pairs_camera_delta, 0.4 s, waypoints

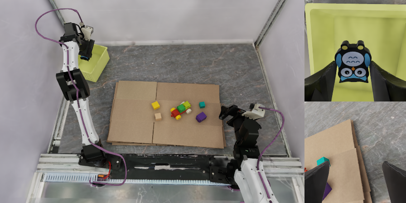R 371 42 935, 14 -74 66, 92 35 20, 85. L -383 -277 1164, 6 -15 99, 95 31 -1, 52. Camera 977, -4 -47 -88

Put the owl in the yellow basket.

R: position x=+0 y=+0 z=+0 | L: position x=+2 y=-5 z=+35 rotation rx=+2.3 ry=+1.7 rz=+2.0 grip=-41
